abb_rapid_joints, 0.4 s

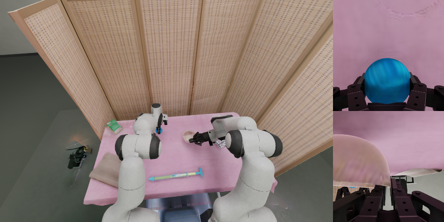R joints -13 30 4 -121 69 110 -12, 528 -132 102, 2 91 -42, -100 5 5, 7. L joints -9 40 0 -95 0 135 33, 677 143 67, 0 1 -100, -100 -5 0, 51. Camera -57 72 1115, 68 -1 -73, -4 -100 -3
T_ROB_R: MoveAbsJ [-13.4,30.4,4.2,-121.2,69.4,109.6,-11.6], vmax, fine, tool0;
T_ROB_R: g_MoveTo 7.1;
T_ROB_L: MoveAbsJ [-8.8,40.0,0.0,-94.7,0.3,134.7,33.0], vmax, fine, tool0;
T_ROB_L: g_MoveTo 50.8;

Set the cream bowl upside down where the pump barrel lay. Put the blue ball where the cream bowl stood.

T_ROB_R: MoveAbsJ [-13.4,31.0,4.2,-120.6,69.0,109.5,-11.6], vmax, fine, tool0;
T_ROB_R: g_MoveTo 0.0;
T_ROB_L: MoveAbsJ [-8.8,39.0,-0.1,-96.1,0.3,135.0,33.0], vmax, fine, tool0;
T_ROB_L: g_MoveTo 10.6;
